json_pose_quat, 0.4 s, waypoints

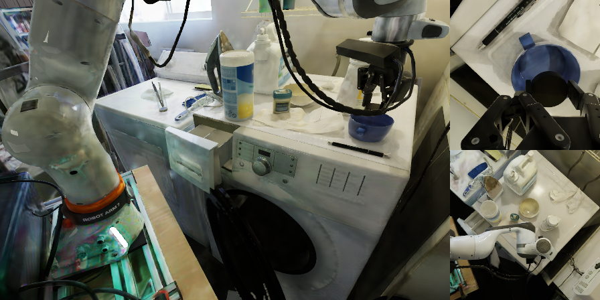R 699 -206 85, 6 -2 -100, 28 96 0, 48. Camera 89 -482 354, 38 73 -57, 86 -51 -8
{"arm": {"position": [0.699, -0.206, 0.085], "rotation": [0.032, 0.141, 0.990, -0.006], "gripper": 0.048}}

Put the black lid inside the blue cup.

{"arm": {"position": [0.696, -0.207, 0.046], "rotation": [0.031, 0.143, 0.989, -0.004], "gripper": 0.008}}
